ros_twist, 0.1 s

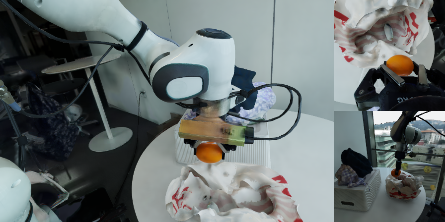R 488 -19 202, 5 21 -98, -67 74 13, 76. Camera 192 -399 571, 40 82 -40, 85 -50 -17

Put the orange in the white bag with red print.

twist: {linear: {x: -0.050, y: -0.057, z: -0.003}, angular: {x: -0.04, y: 0.18, z: 0.02}}
gripper: {position: 0.036}
